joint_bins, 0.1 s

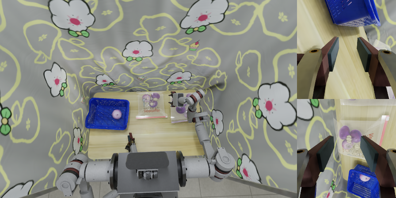R joints 153 -92 -99 -111 27 146 123, 447 -179 310, 38 17 -91, -92 3 -38, 44. L joints -37 -93 157 -107 117 72 -149, 226 142 64, 90 21 -38, 43 -40 81, 30. Camera 63 -7 1347, 35 -1 -94, -3 -100 0

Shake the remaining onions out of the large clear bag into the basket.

128 128 128 128 128 128 128 147 130 129 127 128 129 126 128 103
